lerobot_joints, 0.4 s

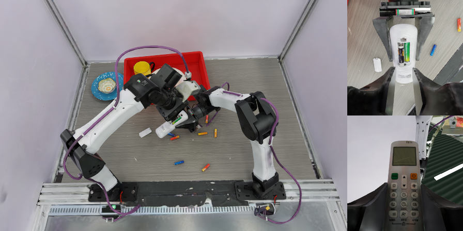R joints 31 120 80 -49 -84 91, 240 39 177, -51 86 -9, -86 -51 0, 47. L joints -46 93 102 -71 6 12, 236 44 247, 25 -41 -87, -86 -51 -1, 27. Camera -176 18 947, 50 3 -86, -1 -100 -4
{"right_j1.pos": 30.7, "right_j2.pos": 120.2, "right_j3.pos": 80.3, "right_j4.pos": -49.2, "right_j5.pos": -84.0, "right_j6.pos": 90.7, "right_grip.pos": 53, "left_j1.pos": -46.1, "left_j2.pos": 92.5, "left_j3.pos": 102.0, "left_j4.pos": -70.5, "left_j5.pos": 5.6, "left_j6.pos": 11.9, "left_grip.pos": 31}

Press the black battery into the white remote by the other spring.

{"right_j1.pos": 30.7, "right_j2.pos": 120.2, "right_j3.pos": 80.3, "right_j4.pos": -49.2, "right_j5.pos": -83.9, "right_j6.pos": 90.7, "right_grip.pos": 41, "left_j1.pos": -45.3, "left_j2.pos": 90.3, "left_j3.pos": 96.7, "left_j4.pos": -69.4, "left_j5.pos": 5.5, "left_j6.pos": 12.9, "left_grip.pos": 5}
